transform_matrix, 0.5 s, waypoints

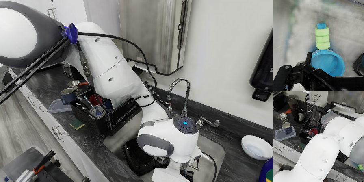R 393 -431 -18, 3 3 -100, -9 100 3, 88. Camera 77 -478 605, 73 46 -51, 51 -86 -4
matrix: -0.995 -0.090 0.034 0.393 -0.089 0.995 0.034 -0.431 -0.037 0.030 -0.999 -0.018; gripper: 0.088

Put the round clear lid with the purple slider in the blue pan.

matrix: -0.969 0.212 0.127 0.409 0.222 0.972 0.071 -0.282 -0.108 0.097 -0.989 0.170
